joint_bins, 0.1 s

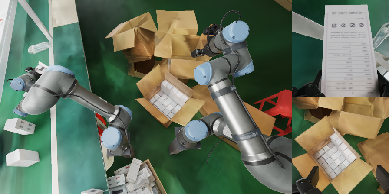R joints -72 -54 -111 -77 81 14, 372 -310 423, 48 -1 -88, 1 -100 2, 87. L joints -23 -132 -86 -16 47 -87, 597 851 144, 80 13 -59, 34 70 62, 74. Camera -179 44 1029, 46 -2 -89, -9 -100 -2

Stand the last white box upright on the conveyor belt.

128 128 128 128 128 128 255 132 117 155 88 118 126 215
